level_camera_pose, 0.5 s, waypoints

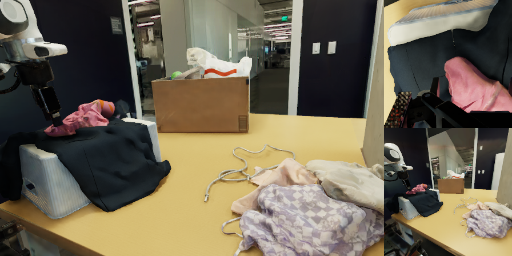R -388 147 649, 9 99 10, -65 -2 76, 88. Camera 359, -2 27 96, 100 6 0
R403537412509599510435498576088

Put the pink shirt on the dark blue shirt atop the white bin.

R403504412509599510435498576088
